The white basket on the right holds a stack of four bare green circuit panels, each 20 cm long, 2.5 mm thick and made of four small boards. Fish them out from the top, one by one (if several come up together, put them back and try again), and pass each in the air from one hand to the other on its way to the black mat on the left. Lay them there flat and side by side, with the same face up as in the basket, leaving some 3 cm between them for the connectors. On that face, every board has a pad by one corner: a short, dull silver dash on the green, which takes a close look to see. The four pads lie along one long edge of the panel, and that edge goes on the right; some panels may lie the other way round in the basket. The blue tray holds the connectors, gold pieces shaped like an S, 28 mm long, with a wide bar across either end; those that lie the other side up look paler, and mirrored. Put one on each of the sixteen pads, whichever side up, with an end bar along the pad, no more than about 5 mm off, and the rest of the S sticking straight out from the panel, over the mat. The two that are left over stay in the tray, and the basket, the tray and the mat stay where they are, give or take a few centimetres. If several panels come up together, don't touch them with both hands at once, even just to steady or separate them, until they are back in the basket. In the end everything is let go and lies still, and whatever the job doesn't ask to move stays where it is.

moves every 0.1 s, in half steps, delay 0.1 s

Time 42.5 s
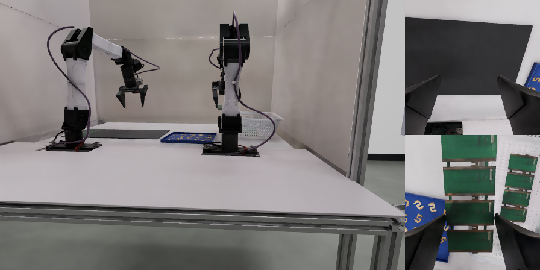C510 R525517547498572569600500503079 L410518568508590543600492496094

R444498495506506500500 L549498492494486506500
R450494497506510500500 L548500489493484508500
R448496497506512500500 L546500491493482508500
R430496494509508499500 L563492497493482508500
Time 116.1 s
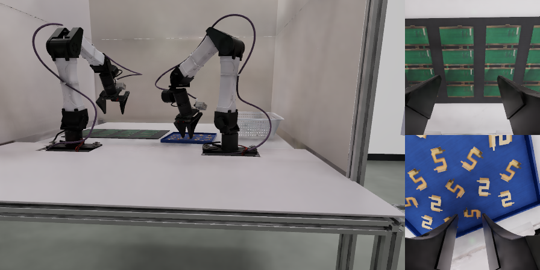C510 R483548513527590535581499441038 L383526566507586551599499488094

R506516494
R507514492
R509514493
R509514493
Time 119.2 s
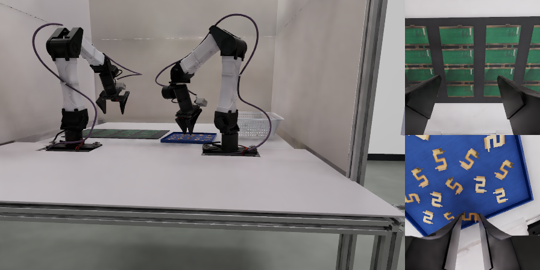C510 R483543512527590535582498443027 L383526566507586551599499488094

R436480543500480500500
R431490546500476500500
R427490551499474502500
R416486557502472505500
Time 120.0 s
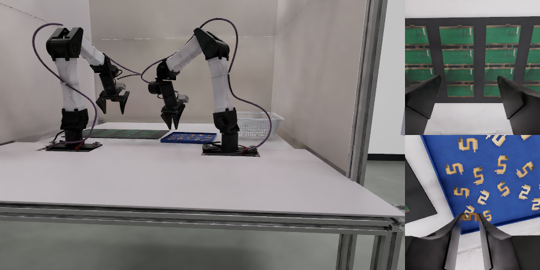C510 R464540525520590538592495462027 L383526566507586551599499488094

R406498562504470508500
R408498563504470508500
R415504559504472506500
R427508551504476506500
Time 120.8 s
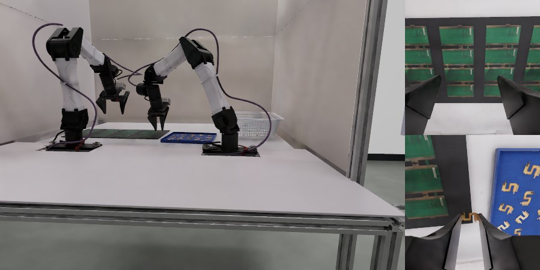C510 R446544537512591540599494484027 L383526566507586551599499488094

R460500530504492508500
R463502527504494508500
R463502527506494508500
R462504529505494510500
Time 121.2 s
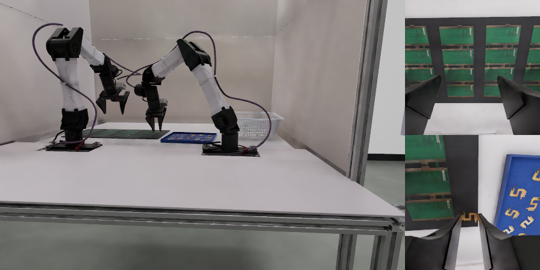C510 R444545538510591540599494488027 L383526566507586551599499488094

R462504529505494510500
R465500528505496510500
R467496527505498510500
R472494524505500510500
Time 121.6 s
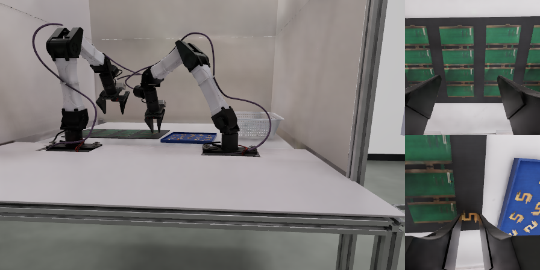C510 R442546539509591540599494491027 L383526566507586551599499488094

R473492522505500510500
R475494523506500508500
R475494523506500508500
R478494520506500508500
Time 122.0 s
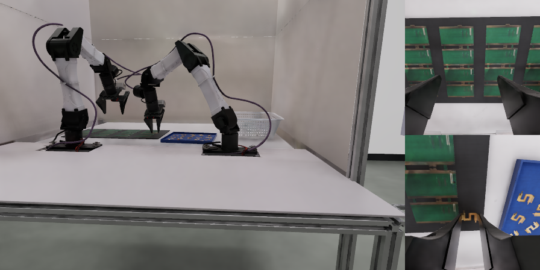C510 R441546540508591541599495491027 L383526566507586551599499488094

R487498512502502505500
R495498507
R499500504
hold
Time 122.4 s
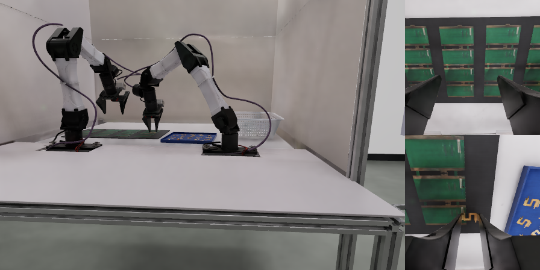C510 R439546542505590542600498491027 L383526566507586551599499488094

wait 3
R501504498
R501508498
R499512497
R496516499
R494516498
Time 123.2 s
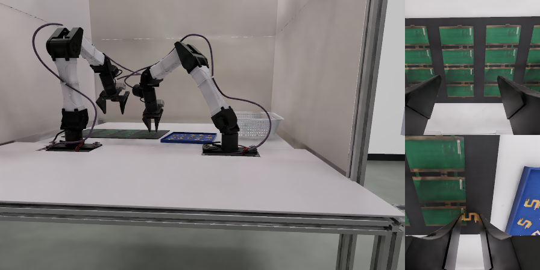C510 R439546542506591542600498491027 L383526566507586551599499488094

R494514498
R495514496
R495508496
R497508497
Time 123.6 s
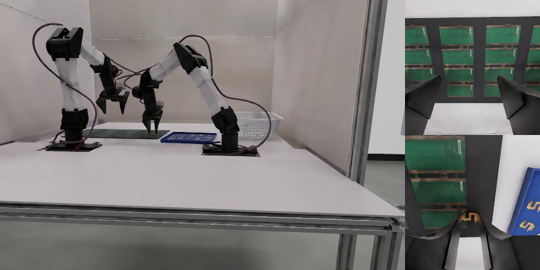C510 R438548542506591542600498491027 L383526566507586551599499488094

R498508495
R499506496
R500506494
R500506494
R500506494
R502506494
R504506495
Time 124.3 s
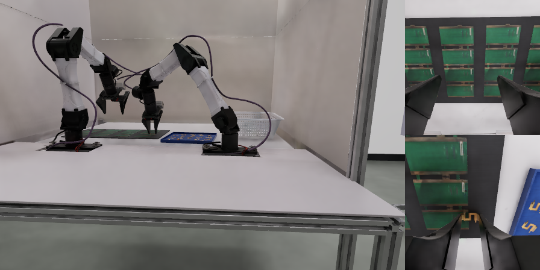C510 R438548543505590542600499490027 L383526566507586551599499488094

R503504497
hold
hold
hold
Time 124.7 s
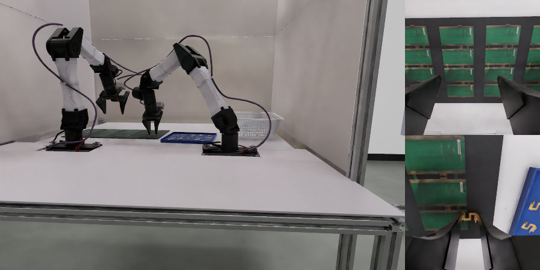C510 R438549542506591542599498490027 L383526566507586551599499488094

R500500500500498500518
R500500500500498500518
R500500500500498500515
hold
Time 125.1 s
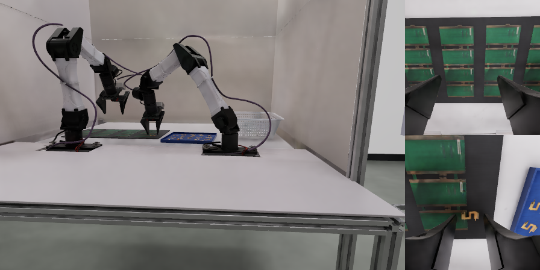C510 R438549542506591542599498490043 L383526566507586551599499488094

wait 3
R500484500
R501470498
R500466500
R500462500
R497452501
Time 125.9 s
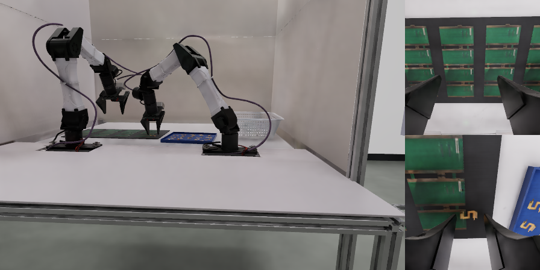C510 R439549542507591541599497490044 L383526566507586551599499488094

R499444502
R520442497501494503494
R539440492503490503494
R567444485503482503495
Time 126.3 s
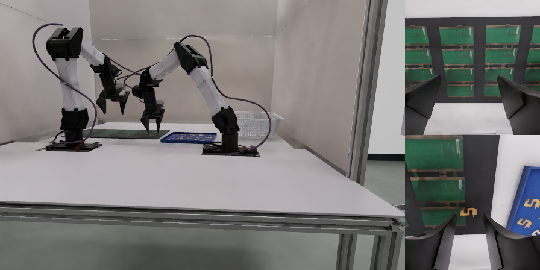C510 R439546542507591541600496491041 L383526566507586551599499488094

R582450484504478506500
R577456493506478508500
R573464496506478508500
R569470497506474508500
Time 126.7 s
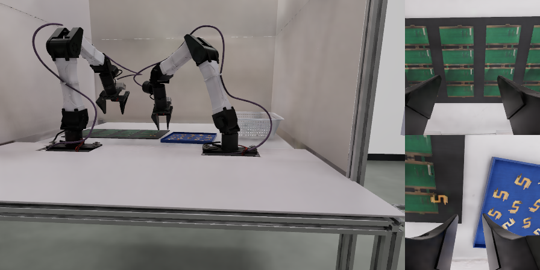C510 R453542537505591540600495500038 L383526566507586551599499488094

R568476494506474508500
R572476494506474508500
R570476495506472508500
R566478494506474506500
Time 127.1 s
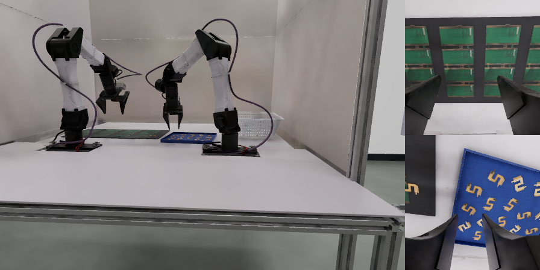C510 R466541534500592540599496510038 L383526566507586551599499488094

R568484492506472506500
R571488491506472506500
R568490492506472506500
R559496495506474506500
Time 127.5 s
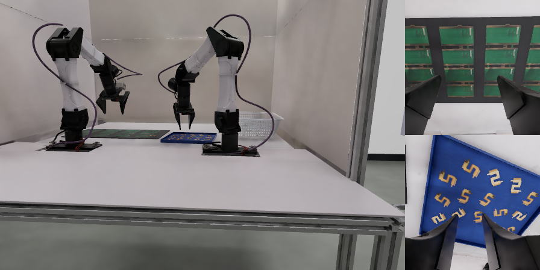C510 R479541531495592539598497520038 L383526566507586551599499488094

R543500498506476506500
R532506499504478506500
R525504502504482506500
R520500505506484506500
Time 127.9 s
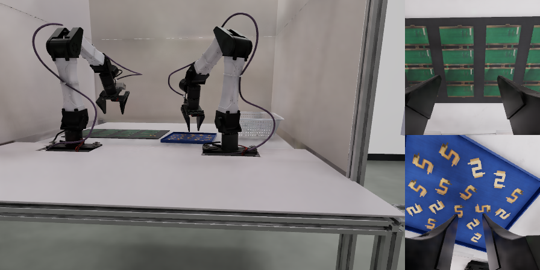C510 R488543529491592538596497529038 L383526566507586551599499488094

R510496508508488507500
R506494508508490507500
R503496510506492506500
R506498508506494506500
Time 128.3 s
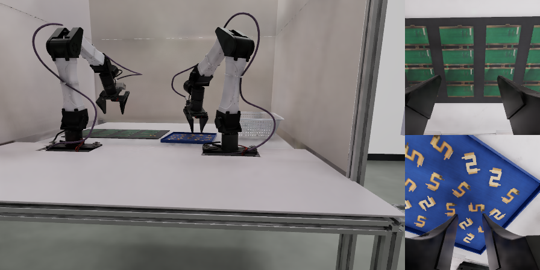C510 R491545528489592538594498533038 L383526566507586551599499488094

R508500507506494506500
R508500507506494506500
R503494510506496506500
R498490512506496506500
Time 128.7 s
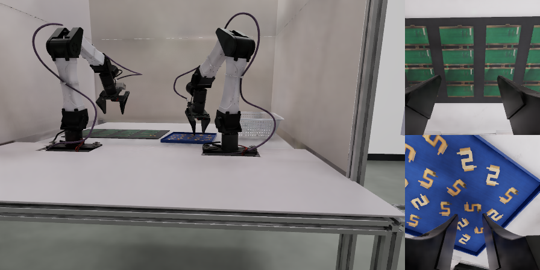C510 R493547527488592537594498535038 L383526566507586551599499488094

R493488513506498506500
R494488511506498506500
R494488511506500506500
R494488511506500506500
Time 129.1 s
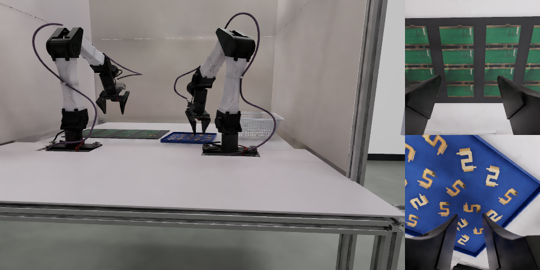C510 R493547527487592537593499536038 L383526566507586551599499488094

R495490509505500504500
R496494505
R499498504
hold
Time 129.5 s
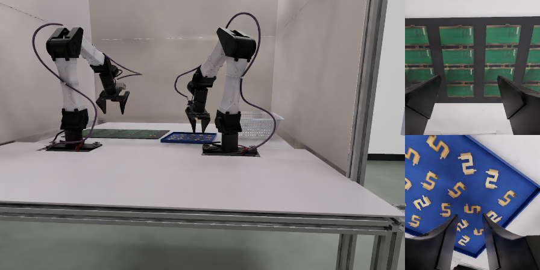C510 R493546528485591539593500536038 L383526566507586551599499488094

hold
R499500502
R499504502
R501510503
R503516503
R504518501
R505522498
R505526498
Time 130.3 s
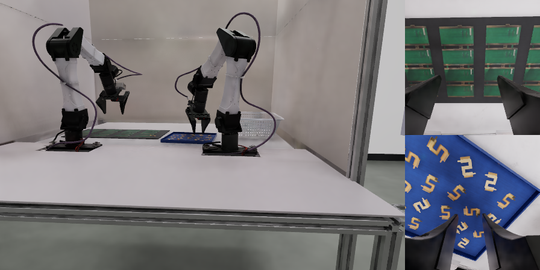C510 R493546529484590541593500536038 L383526566507586551599499488094

R505524498
R505524498
R503520497
R503518497
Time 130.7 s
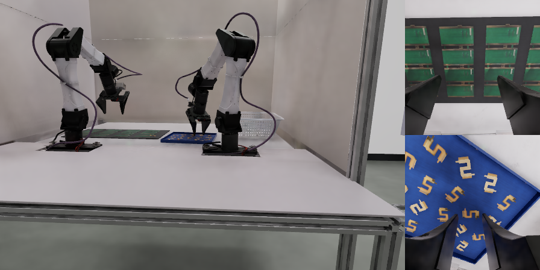C510 R493548530484590541593500536038 L383526566507586551599499488094

R504516495
R504514495
R504514495
R505514493
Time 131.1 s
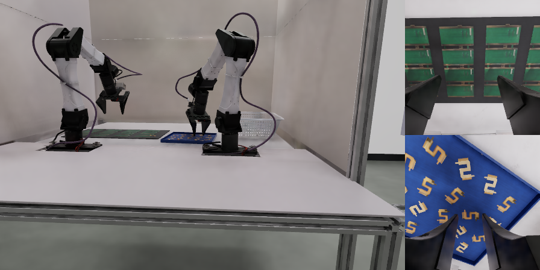C510 R493548530484590541593500536038 L383526566507586551599499488094

R505512493
R502508494
hold
hold
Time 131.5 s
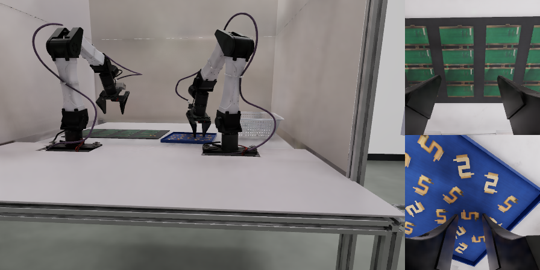C510 R494550529485591539593500536038 L383526566507586551599499488094

hold
hold
R500502500
R500504500
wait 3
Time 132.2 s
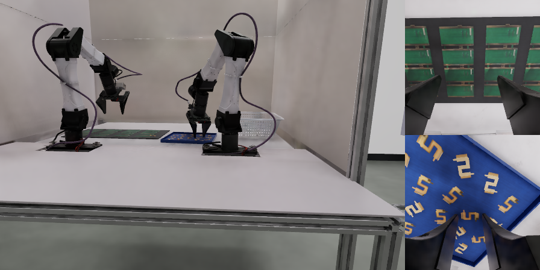C510 R494550529485591539593500536038 L383526566507586551599499488094

hold
R500500500
R500498500
R500498500502500501494
R500498500502500501494
R500498500499500502488
R498498499499500502488
R499498497499500502488
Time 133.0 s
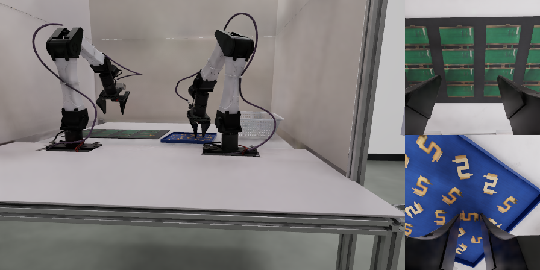C510 R494550530485590540593499536029 L383526566507586551599499488094

R499498497500500500488
R499498497500500500494
R499498497500500500494
R499486497500500500494
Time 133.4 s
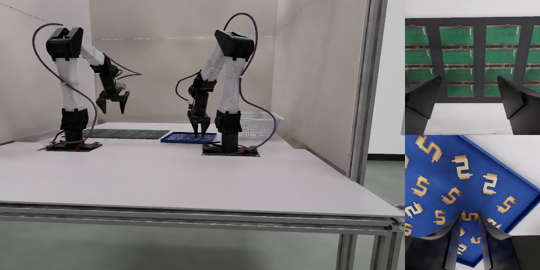C510 R494550530485590540593499536027 L383526566507586551599499488094

R499474497500500500504
R499470497
R500464500
R495454507
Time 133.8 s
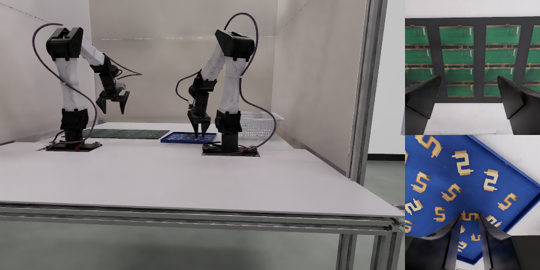C510 R494550528485591538593500536027 L383526566507586551599499488094

R494444511
R482442515504504501500
R470442519504506501500
R448454528502514501500
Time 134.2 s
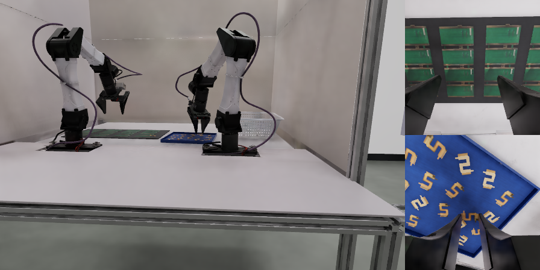C510 R493545529485591539593500536027 L383526566507586551599499488094

R430468535501520498500
R430482537499524496500
R431486539501530496500
R430484543503532497500
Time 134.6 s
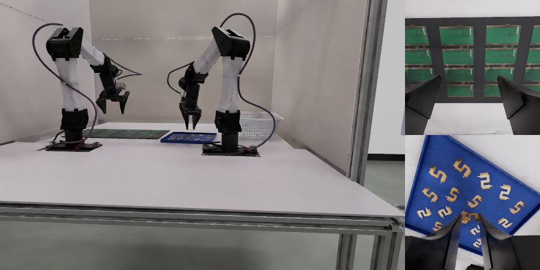C510 R482541533485591538594502533027 L383526566507586551599499488094

R426480548506534496500
R423484549506534496500
R424486547504534495500
R426488546504534495500
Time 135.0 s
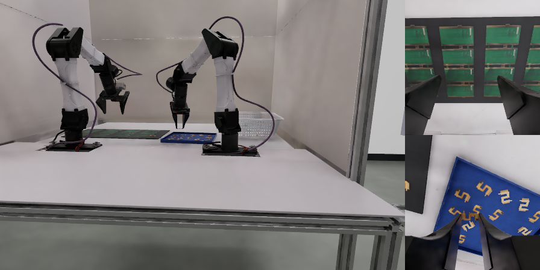C510 R469541539489591540598502522027 L383526566507586551599499488094

R426490546504534495500
R428492542505534493500
R430494541505534493500
R436498537505532493500
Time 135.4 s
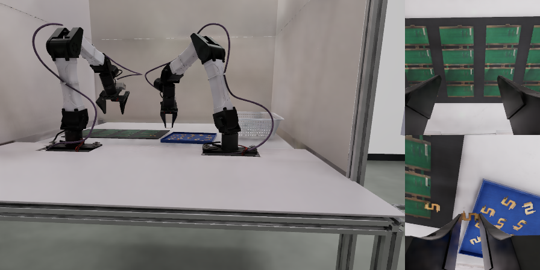C510 R455541546494591540599502510027 L383526566507586551599499488094

R448502533505528491500
R463502525505524491500
R473500522505522491500
R481498519505518491500
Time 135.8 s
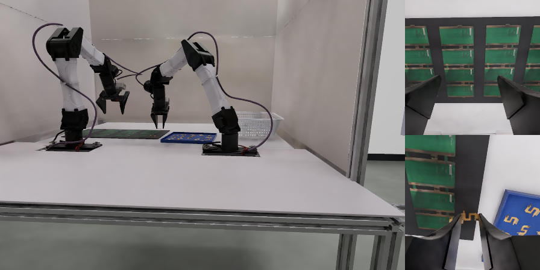C510 R445543550498591541600502500027 L383526566507586551599499488094

R488494517505516491500
R491496514505512491500
R494498511505510491500
R492498512505510491500
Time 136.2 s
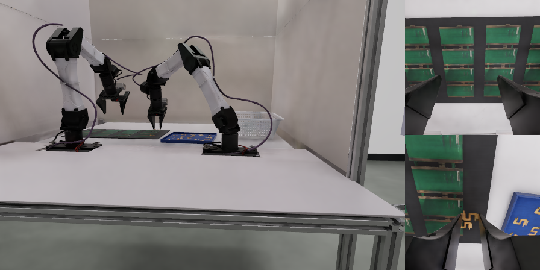C510 R441544552501592540600502494027 L383526566507586551599499488094

R492498512505510491500
R489498513507510492500
R494498511507508492500
R499494508507506492500
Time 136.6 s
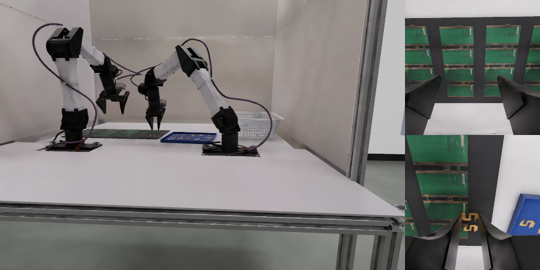C510 R439545553502592540600501492027 L383526566507586551599499488094

R504492508506506494500
R506490508506506494500
R506490508506504494500
R506490508506504494500
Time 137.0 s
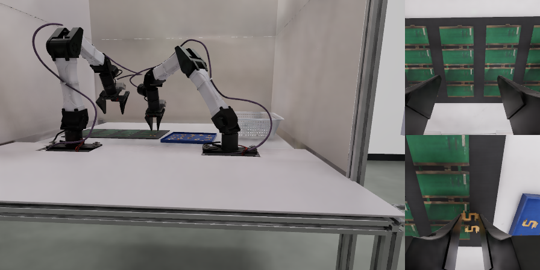C510 R438546553503592540600501491027 L383526566507586551599499488094

R504490508506504494500
R502494505504502495500
hold
R503504499
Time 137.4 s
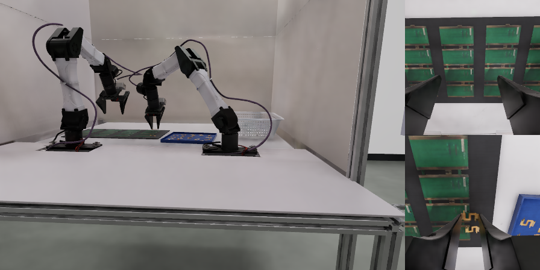C510 R439544554505590543599499489027 L383526566507586551599499488094

R503502499
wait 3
R500504500
R500506500
R499512502
R499518502
R499518502
R499524502
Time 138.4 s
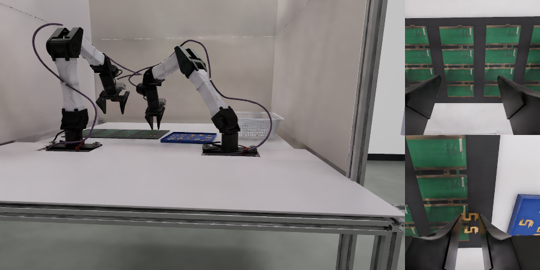C510 R439545554506590543599498489027 L383526566507586551599499488094

R499528502
R502528501
R502526501
R502524501
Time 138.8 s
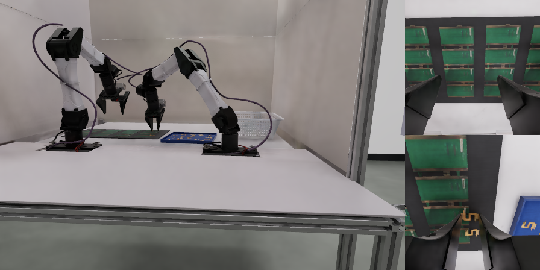C510 R439547554506590543599498489027 L383526566507586551599499488094

R501518503
R501518503
R502516501
R503514499
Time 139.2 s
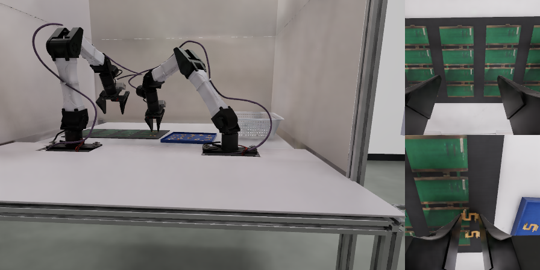C510 R439547555506590543599499489027 L383526566507586551599499488094

R504514499
R504514499
R503512499
R499504502
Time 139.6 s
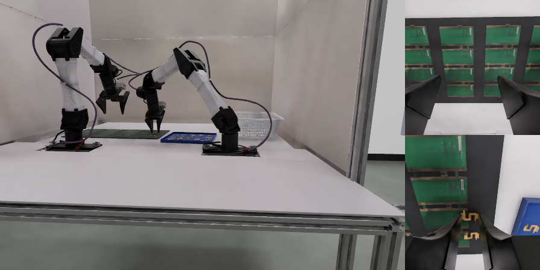C510 R439549554506590542599498489027 L383526566507586551599499488094

hold
hold
hold
hold
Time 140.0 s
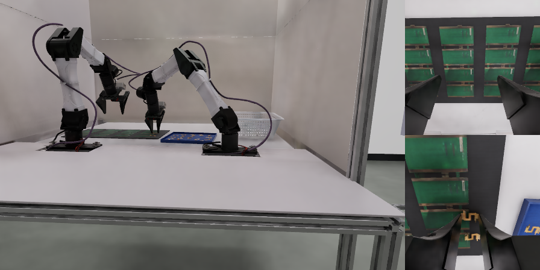C510 R439549555506590543599499489027 L383526566507586551599499488094

hold
R501500498498500499518
R499500497498500499518
R499500497498500499515
hold
